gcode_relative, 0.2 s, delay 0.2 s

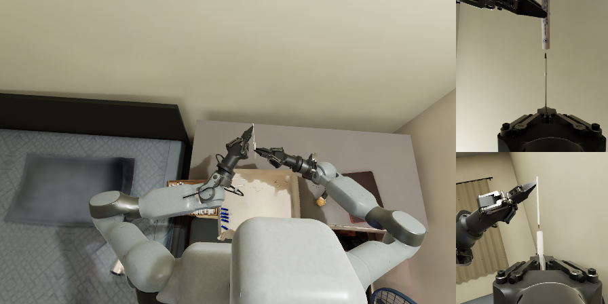R 467 -62 302, 23 96 17, 95 -19 -24, 9. L 499 -33 438, 84 -51 20, 54 80 -26, 1. Camera 68 44 1289, 36 1 -93, 4 -100 1

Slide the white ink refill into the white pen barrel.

T1 G91 G1 X0.0 Y0.0 Z0.0 A0.0 B0.0 C0.0 S0.0
T2 G91 G1 X-5.0 Y-2.9 Z-16.6 A0.0 B0.0 C0.0 S0.0
